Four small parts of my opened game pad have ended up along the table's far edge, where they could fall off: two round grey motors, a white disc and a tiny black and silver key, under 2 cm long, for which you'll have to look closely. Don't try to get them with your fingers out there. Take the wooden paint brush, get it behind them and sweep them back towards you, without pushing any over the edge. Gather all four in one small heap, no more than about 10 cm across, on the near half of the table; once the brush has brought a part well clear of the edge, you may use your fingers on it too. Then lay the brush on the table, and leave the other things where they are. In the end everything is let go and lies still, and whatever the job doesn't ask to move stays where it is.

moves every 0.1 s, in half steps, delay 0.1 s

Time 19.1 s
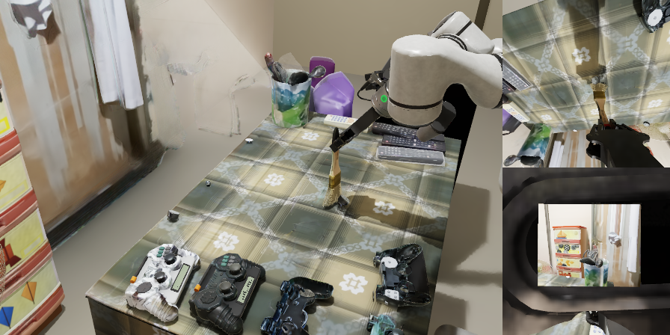C532 R582628564406527520521499598067e685618503 L546627466457580541435504424019e553563390

L500482496
L485468510
L464444535502498504490
L455432550502500504490
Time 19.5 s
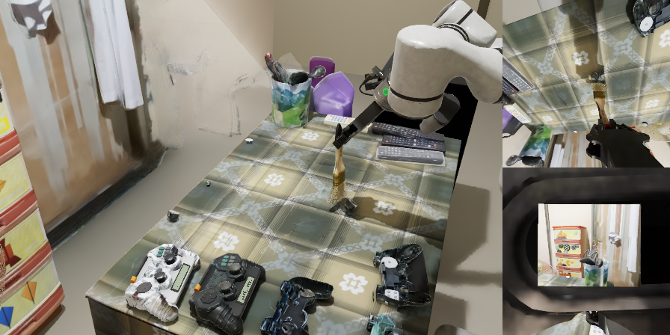C532 R582628564406527520521499598067e685618503 L546622466458582540435504424019e552560390

L449448577508504509490
L446472594513506514490e501518542
L450494603516506516490e504538546
L452500606516506516490
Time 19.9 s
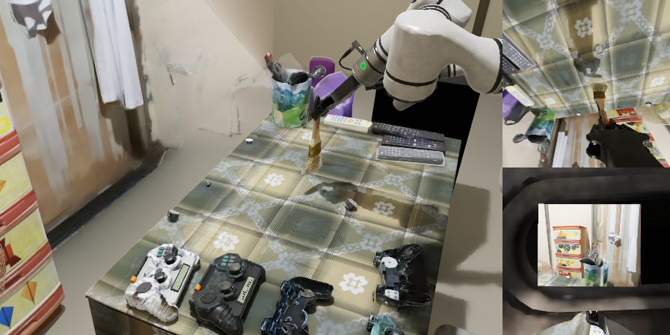C532 R582628564406527520521499598067e685618503 L534614482453575546433503426019e553558397

L453504605516508516490
L451500605518508517490
L450506603516508516490
L452506604516508516490
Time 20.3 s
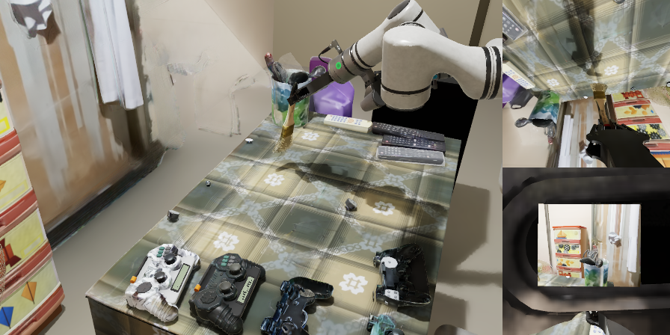C532 R582628564406527520521499598067e685618503 L522614505446562557429503430019e555566407

L453516602517508514490
L454524603517510514490
L458534593515508513490
L464540590514508512490
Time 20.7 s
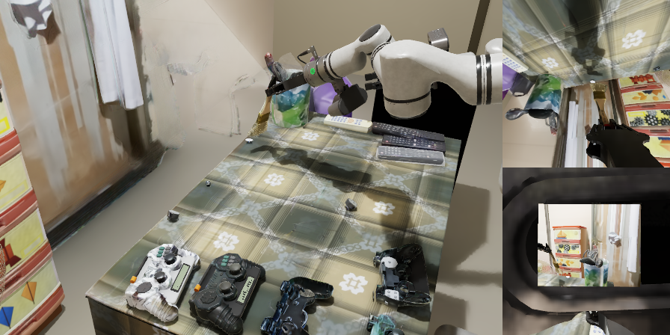C532 R582628564406527520521499598067e685618503 L511618522443550565426503433019e559572415

L478536570510508510490
L488526553508506507490
L497512529504504505490
L505502512
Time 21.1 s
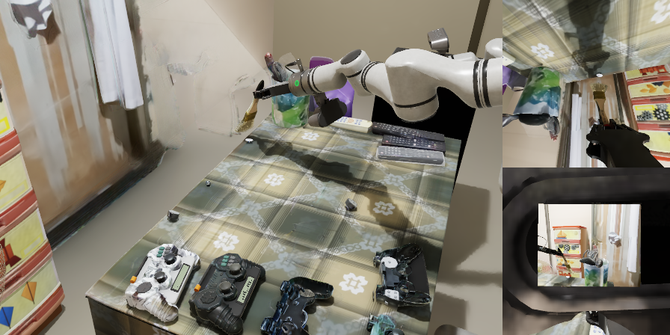C532 R582628564406527520521499598067e685618503 L505624534442542570424503435019e565578424

L504498505
hold
hold
L498512499499500497490
L498526499
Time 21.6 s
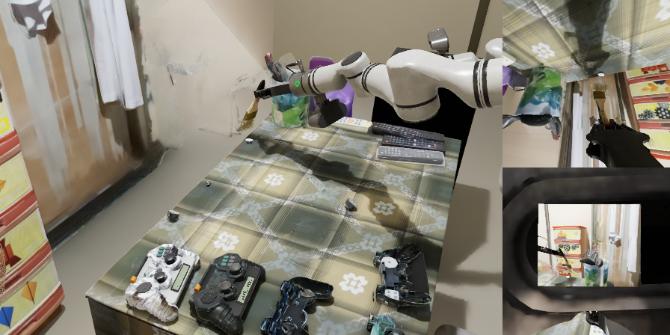C532 R582628564406527520521499598067e685618503 L506624535442542570423503436019e566579425

L501532498
L506532497498500499490
L512518484496500495490
L517504475496500495490
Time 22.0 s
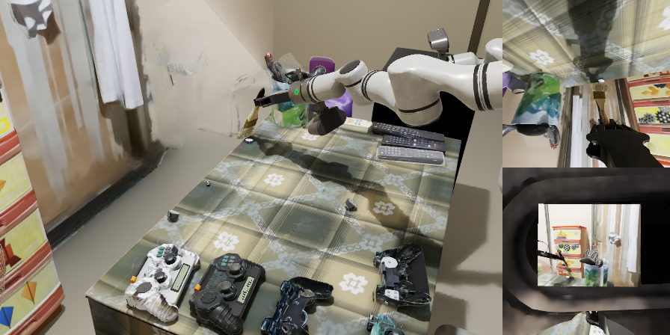C532 R582628564406527520521499598067e685618503 L507630534443543570423503436019e567581425

L518496462494498494490
L518498453491498495490e468476459
L523496444491500495490e465472452
L524492435490500494490
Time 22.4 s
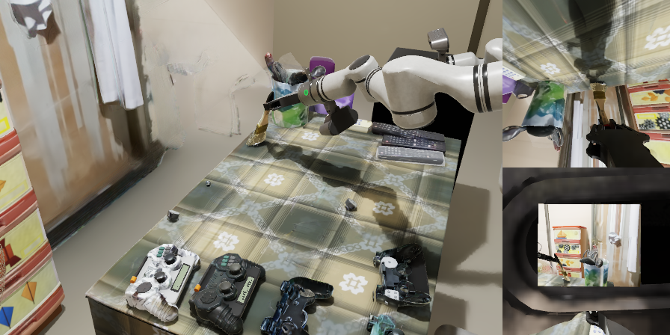C532 R582628564406527520521499598067e685618503 L513630527446549568423504436019e562579418

L529494426491498492490
L533494427491498492490
L534496425489498491490
L534496425488498493490
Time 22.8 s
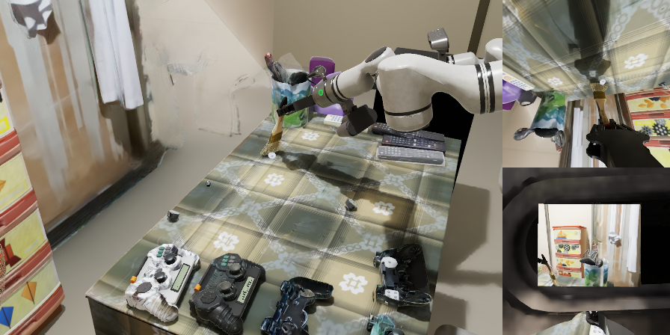C532 R582628564406527520521499598067e685618503 L522629512450557565423504436019e557574407

L534496425490498494490
L536496426491498492490
L533496431492498493490
L529496438491500495490
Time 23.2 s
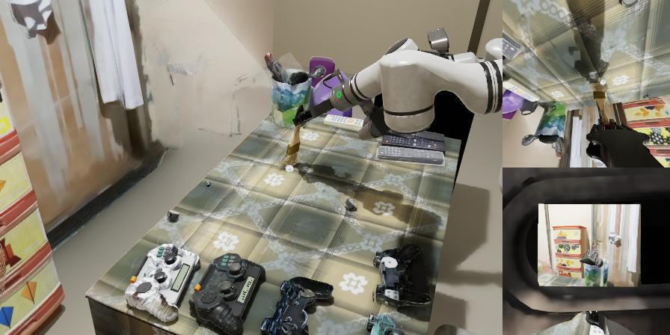C532 R582628564406527520521499598067e685618503 L530628500452563561423504436019e554571399

L522500450493500496490
L515498462495498497490
L508500479
L501498494
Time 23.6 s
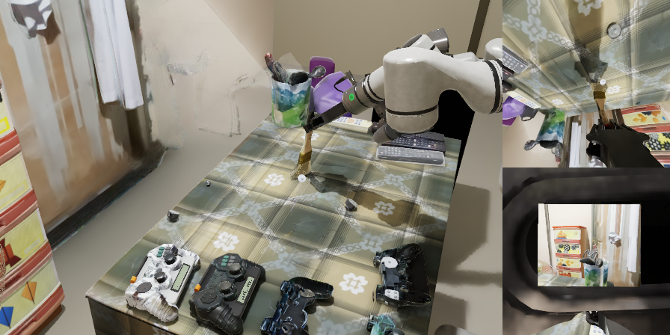C532 R582628564406527520521499598067e685618503 L535628491454567558424504435019e553568394

hold
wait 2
L508498491500492500490
L514498483499484497490
L531500474498482496490
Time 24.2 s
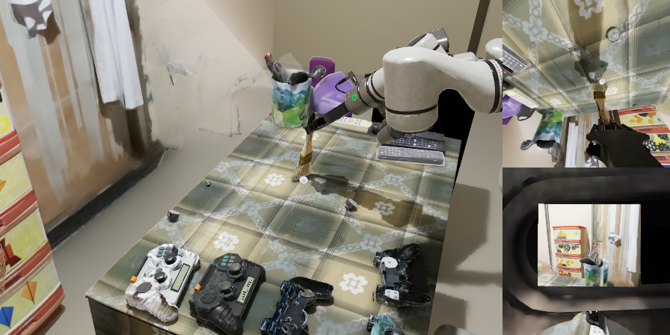C532 R582628564406527520521499598067e685618503 L535628489452568556427504432019e553568395

L537498464494482494490
L546498457491492492490
L546496453490498490490
L541498450490500490490
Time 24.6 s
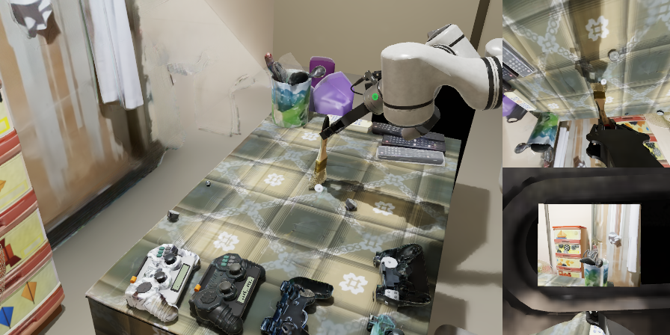C532 R582628564406527520521499598067e685618503 L543627481451573548434505425019e554568400

L534498453491500492490
L527500465492500493490
L519498474494500494490
L501482494
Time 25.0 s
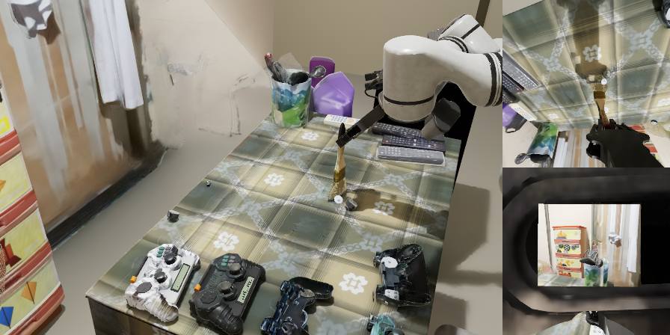C532 R582628564406527520521499598067e685618503 L550627473456578544434505425019e553565398

L485466510
L454444520501496503490
L436434519502494504490
L409452501504486505490e497484473
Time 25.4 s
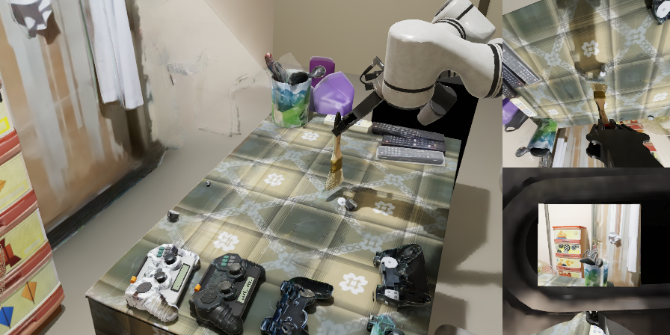C532 R582628564406527520521499598067e685618503 L545619475455579542435504424019e553560397

L394478480506480506490e499504462
L385498463505476507490
L385498463505476507490
L385500463505474507490
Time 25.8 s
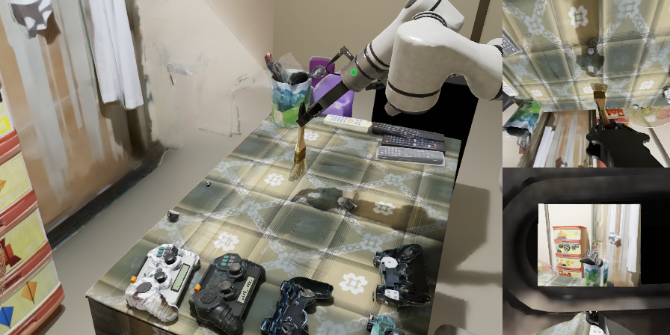C532 R582628564406527520521499598067e685618503 L524614472446575539445504416019e552559391

L385502463505474507490
L388504465504476509490
L386502466504476509490
L388504470502476508490
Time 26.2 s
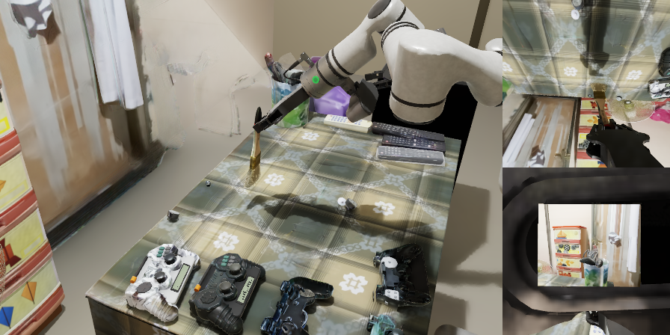C532 R582628564406527520521499598067e685618503 L501614465436570531461505408019e553561388

L390506471502476508490
L391508476501478510490
L390508478503478511490
L395512481501480510490
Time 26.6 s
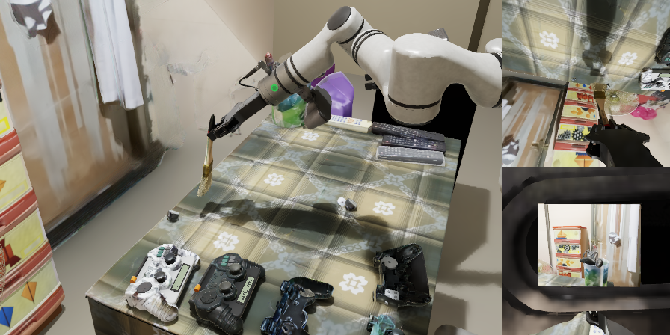C532 R582628564406527520521499598067e685618503 L477615458427565520478504403019e553563392

L401516484501480510490
L425514494500486507490
L449512501500492504490
L476504505
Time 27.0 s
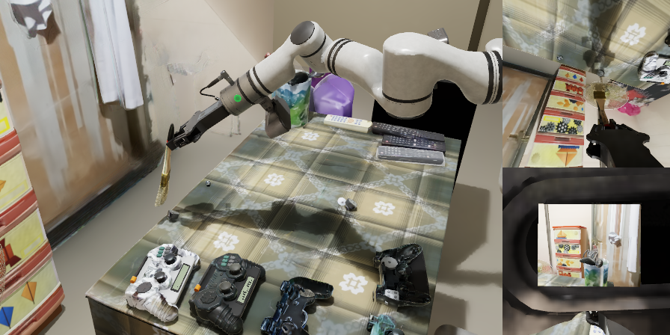C532 R582628564406527520521499598067e685618503 L459618454421561510491504401019e553565401

L495502504
L501500505
hold
hold
